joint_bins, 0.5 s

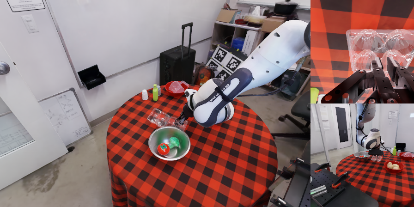R joints -24 59 20 -106 -3 188 -36, 704 -18 48, 47 18 -87, -36 93 0, 15. Camera 305 489 699, 58 -52 -63, -68 -73 -4

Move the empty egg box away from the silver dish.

127 122 129 123 129 127 128 0
